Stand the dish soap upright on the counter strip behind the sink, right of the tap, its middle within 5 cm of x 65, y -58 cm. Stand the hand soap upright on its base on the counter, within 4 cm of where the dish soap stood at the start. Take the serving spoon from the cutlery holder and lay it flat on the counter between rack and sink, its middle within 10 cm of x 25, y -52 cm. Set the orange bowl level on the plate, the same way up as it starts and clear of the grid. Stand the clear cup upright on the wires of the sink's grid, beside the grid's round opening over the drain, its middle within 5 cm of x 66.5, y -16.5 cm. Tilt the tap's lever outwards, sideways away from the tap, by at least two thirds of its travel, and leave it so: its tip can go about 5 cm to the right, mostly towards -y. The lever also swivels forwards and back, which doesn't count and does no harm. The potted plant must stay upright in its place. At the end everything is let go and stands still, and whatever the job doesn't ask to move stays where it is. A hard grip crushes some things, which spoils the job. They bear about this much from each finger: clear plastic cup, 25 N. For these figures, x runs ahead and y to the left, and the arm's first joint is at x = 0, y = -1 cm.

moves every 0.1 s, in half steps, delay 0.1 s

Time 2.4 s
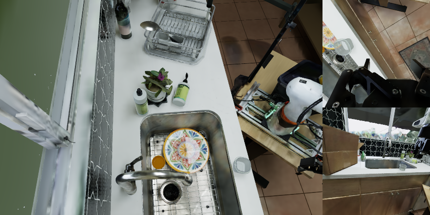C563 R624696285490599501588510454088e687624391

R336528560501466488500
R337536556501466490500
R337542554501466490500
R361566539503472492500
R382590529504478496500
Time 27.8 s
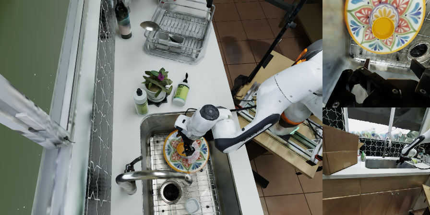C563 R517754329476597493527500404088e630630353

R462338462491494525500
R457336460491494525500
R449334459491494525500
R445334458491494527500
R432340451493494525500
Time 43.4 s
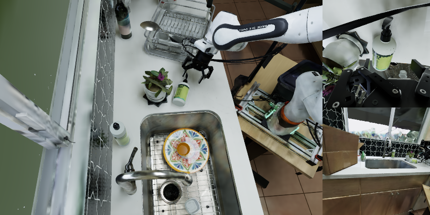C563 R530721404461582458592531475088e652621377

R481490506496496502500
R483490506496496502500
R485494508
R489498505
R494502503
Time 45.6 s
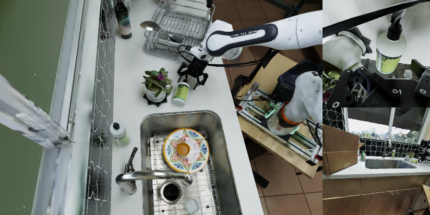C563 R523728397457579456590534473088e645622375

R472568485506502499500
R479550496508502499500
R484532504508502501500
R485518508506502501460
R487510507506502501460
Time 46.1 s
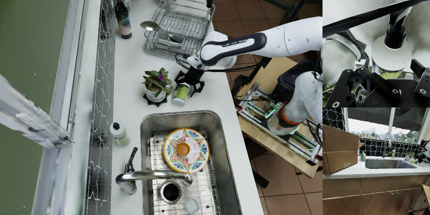C563 R521737392457579456590534473086e639624373

R487510507506502501461
R489512507506502501471
R494516505506502499480
R494516505504502500480
R496516504504502498481
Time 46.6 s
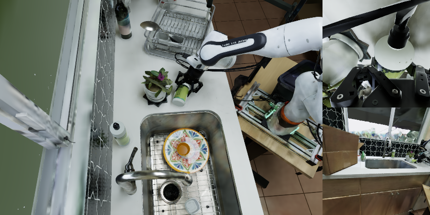C563 R519736393455579458589536472065e639624373

R498516504
R520496500
R540476498
R570436478510498497490
R598396459516496496490
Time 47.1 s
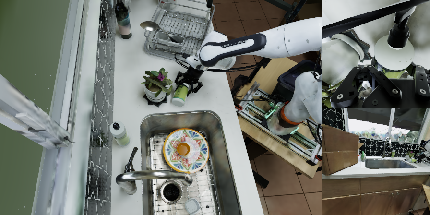C563 R519736394456580459589536473065e640624373

R574376419534492498490
R538364385549488503490
R501370363561484505490
R479386362567484505490
R466402377569484504490
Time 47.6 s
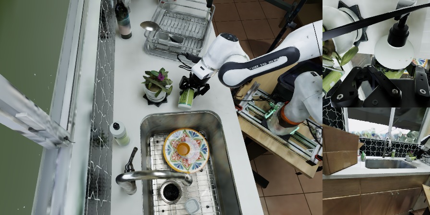C563 R524721379462591482593537494065e656620372

R455412398573486502490
R432420433575488504490
R411428460577490502490
R380444491579492501490
R354456512579494501490
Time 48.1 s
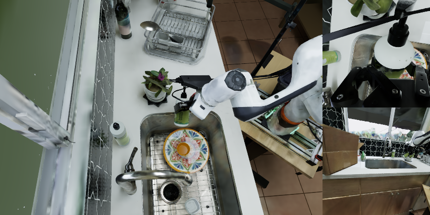C563 R515712356461590519590534527065e652621365

R327472537579494501490
R308482551581494503490
R298488563579494505490
R294488567579494505490
R320488568567496509490
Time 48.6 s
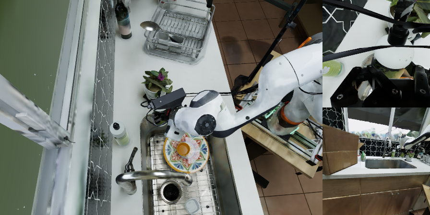C563 R488716358457573553586513550065e626632358

R347486569557498508490
R389482569541500510490
R421476569531504509490
R449470566521506510490
R467472562515506508490
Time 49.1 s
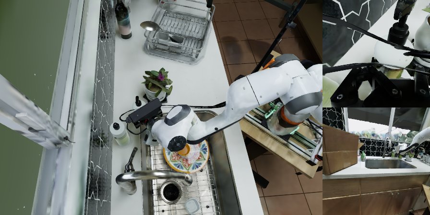C563 R466727365454558567583500556065e606649352

R480470553511506507490
R487470544509506507490
R492468535507506507490
R494468533507506505490
R494468533505506506490
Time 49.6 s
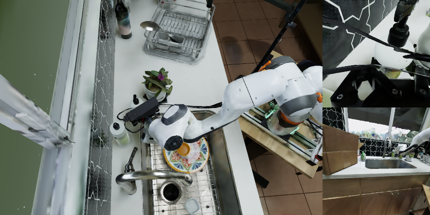C563 R464727369453555569583499556065e604652352

R494468533505506506490
R493468529505506506490
R494468521505504506490
R495468511505504506490
R498472500503502506490
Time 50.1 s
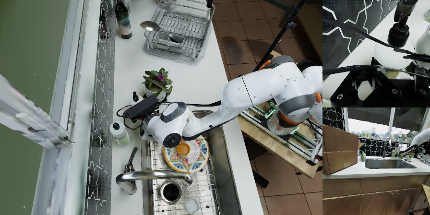C563 R463726373454554571584499555065e604652353

R502480496
R504490496
R508496495
R508498497
R506498497
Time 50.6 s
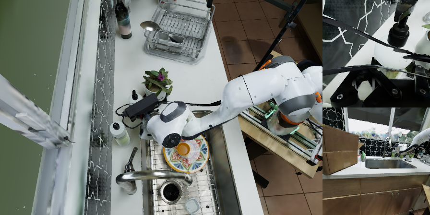C563 R462723373453552572584500554065e604652353

R506498499
R506498501
R506498501
R506500501
R506502501
R506504501
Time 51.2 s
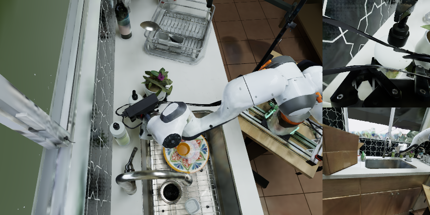C563 R462723372453552572584501554065e604652353

R504504502
hold
hold
hold
hold
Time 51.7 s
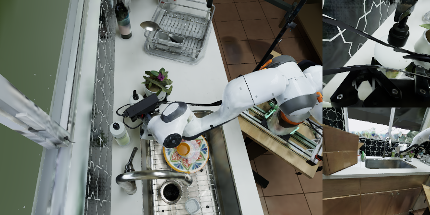C563 R463723373454552572584500554065e605651353

hold
R498508500
R498518498
R498524498
R496526498
R494524497500498500521
R491520495500498500521
R489516495498498502521
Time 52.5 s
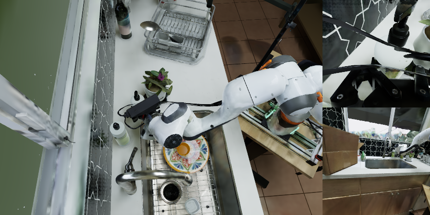C563 R465725373455552572584499554069e605651353

R489516493498498500513
R489518493
R489518493
R500508482
R511500473
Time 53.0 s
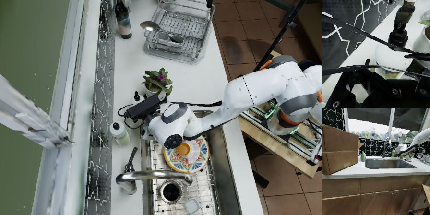C563 R464725373454552572584500554086e605651352

R529482453
R544466439
R570438444502502498500
R594418457505504493500
R617396487509504489500
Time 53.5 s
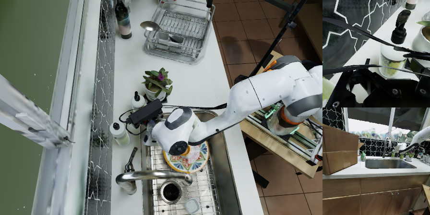C563 R467719364452551572583500556086e609647351

R632382514512504485500
R643374539518502480500
R647374552520502478500
R642388581523500475462
R632400604527500473462
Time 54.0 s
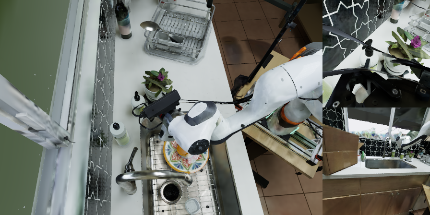C563 R486695366456546577584491553085e625633353

R612430637531500472465
R592454661533500470476
R570478677533498470485
R557492685531500470495
R544500682529498471500
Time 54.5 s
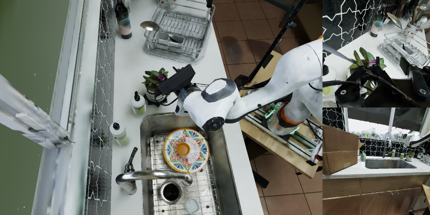C563 R502680393463535586583470548049e640624361

R538502677529496471500
R529506676527496471500
R521512673525496471500
R497534657520496478500
R475554642514496482500
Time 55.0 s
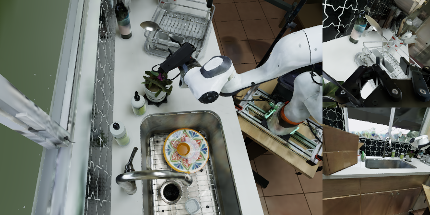C563 R508680427468523592577450539049e641623367

R461562605507496487500
R452562576503498490500
R454540541
R460522521
R469510509
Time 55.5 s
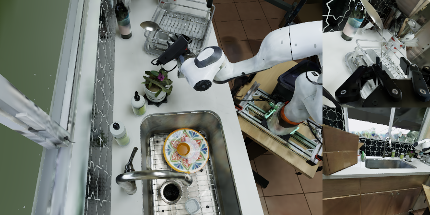C563 R506688444469522592573443538048e635625369

R475506509
R479504508
R481506508
R485506508
R489506507
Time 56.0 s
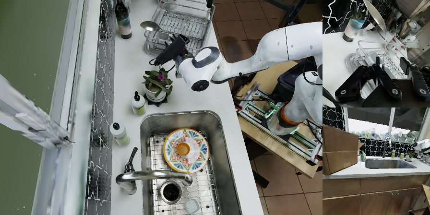C563 R503688444468521592573443538048e633627369

R494504505
hold
hold
hold
R504500500
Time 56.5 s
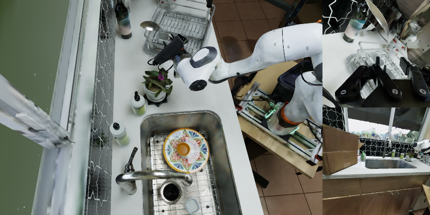C563 R502689445468521592573443538048e631627369

R504500500
R504500500
R504500500
R504500498
R504500498
hold
R496504519
R490508537
R481514562
R470518578
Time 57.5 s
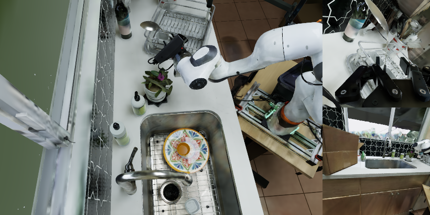C563 R502690448468522592573444539048e631628370

R465522582
R458522579
R459518567506498499500
R460514557508498499500
R468508536508498499460
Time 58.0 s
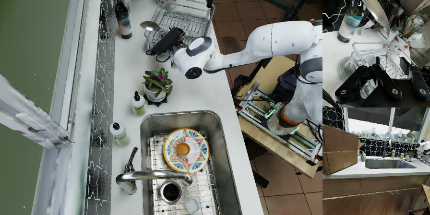C563 R499693462469524592574445539048e625631373

R474504519508498499460
R479502508506496499460
R482500504506496499465
R486498504506496499475
R489498505506498499485
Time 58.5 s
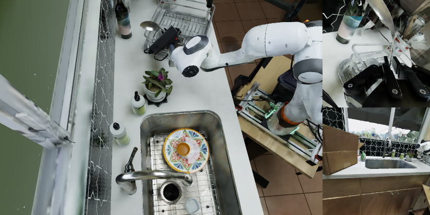C563 R497694464469523592574444539010e622633374

R490500505504498500495
R492500505
R494500505
R498500504
R494476499
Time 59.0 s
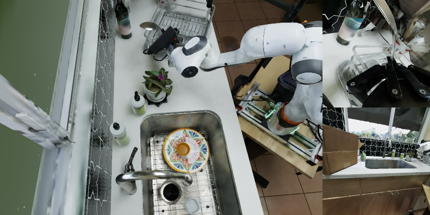C563 R496694465468521592573443538004e621634374

R489452495
R481410488
R474378483
R473356477
R477346472
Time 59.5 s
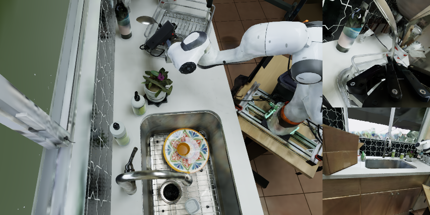C563 R491683465467520592574444538004e621634374

R503364457499498488497
R530384442500494478497
R580450425500486462497
R623504408500480450497
R660552398500474442497
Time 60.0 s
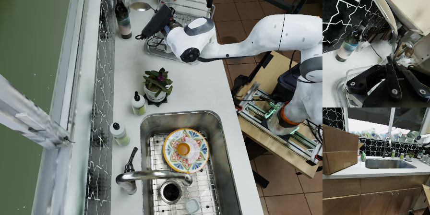C563 R489662458463520591566437541004e628630373

R683574389501470437497
R692580384501468437497
R696580380501464437497
R694580378501464437497
R692580378501462439497
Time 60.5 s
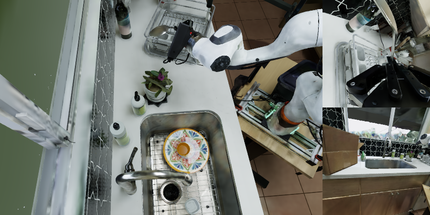C563 R513673443458533585532418547004e652621373

R680592380504464441497
R670604379502464443497
R636628384502470449497
R607646390501476458497
R558660403501484470497
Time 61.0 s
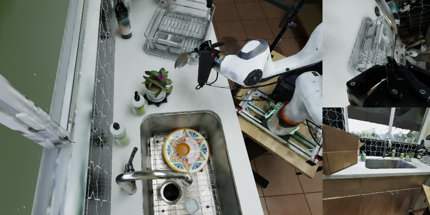C563 R536691425454545576495413548004e675619374

R519666417502490480497
R491656433503496488497
R472648445501498494497
R474626461
R479602472
